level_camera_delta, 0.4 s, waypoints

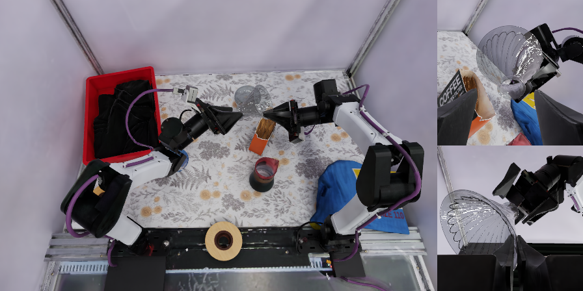R 134 628 442, -96 27 3, -3 -1 -100, 5. L 28 617 450, 78 -20 60, 38 -60 -70, 66. Camera 892, -2 88 48, 100 2 0

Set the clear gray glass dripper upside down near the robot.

R500501500500500500495 L518502506501499501501
